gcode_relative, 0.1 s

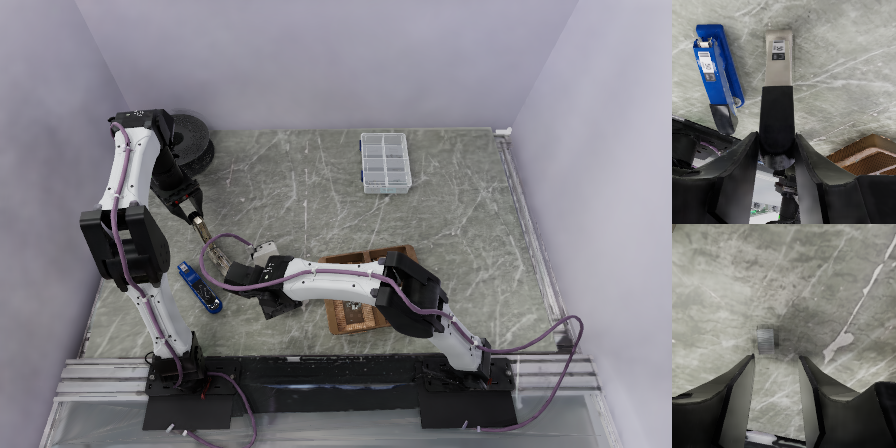R 156 115 36, 37 8 -92, 38 -92 7, 33. L 330 320 164, -5 -5 -100, 66 -75 0, 27. Camera -177 12 962, 51 -2 -86, -2 -100 2

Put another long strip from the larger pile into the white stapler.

T1 G91 G1 X-1.1 Y-0.6 Z-0.3 A1.5 B-3.6 C-0.1 S33.6
T2 G91 G1 X0.0 Y0.0 Z0.0 A0.0 B0.0 C0.0 S15.9
